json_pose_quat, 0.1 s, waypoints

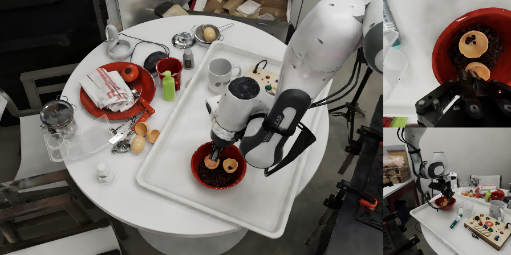R 563 103 67, 16 1 -99, -9 100 0, 4. Camera 321 713 1148, 26 -51 -82, -89 -45 -1
{"arm": {"position": [0.563, 0.103, 0.067], "rotation": [0.082, -0.047, 0.996, 0.002], "gripper": 0.004}}

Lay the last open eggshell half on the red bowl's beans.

{"arm": {"position": [0.565, 0.108, 0.060], "rotation": [0.094, -0.070, 0.993, 0.010], "gripper": 0.000}}
